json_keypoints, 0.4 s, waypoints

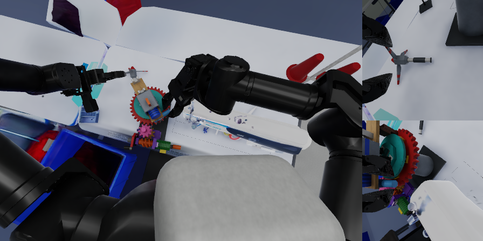R 302 150 215, -35 33 -87, -70 -72 1, 26. L 441 423 104, 54 -33 -78, -16 87 -48, 57. Camera 149 58 863, 20 5 -98, 24 -97 0
{"right": {"points": [343.8, 109.7, 319.5, 317.5, 166.2, 214.4, 285.5, 133.2, 214.7]}, "left": {"points": [376.1, 462.9, 197.3, 434.5, 456.8, 85.7, 446.7, 390.2, 122.4]}}

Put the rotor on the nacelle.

{"right": {"points": [343.9, 109.9, 319.5, 317.7, 166.4, 214.4, 285.4, 133.1, 214.8]}, "left": {"points": [420.1, 433.9, 132.0, 479.0, 424.3, 22.4, 489.9, 364.4, 55.3]}}
